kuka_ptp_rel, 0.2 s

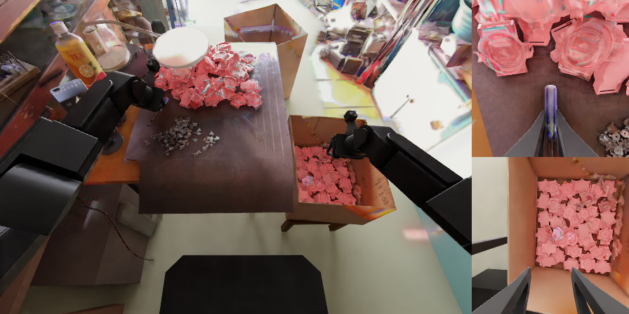R joints -24 34 39 -71 -55 -15 54, 581 -303 329, 31 12 -94, 1 -99 -13, 44. L joints 40 -24 -29 52 35 -14 -54, 716 273 412, 47 -17 -87, -34 -94 0, 11. Torso joints 119. Base. Camera 218 25 921, 50 0 -86, 0 -100 0

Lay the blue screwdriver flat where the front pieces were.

R: GRIP(44.6)
L: PTP_REL {A1 0.00, A2 0.00, A3 -0.40, A4 -1.96, A5 -0.30, A6 -0.62, A7 1.61}
L: GRIP(0.0)
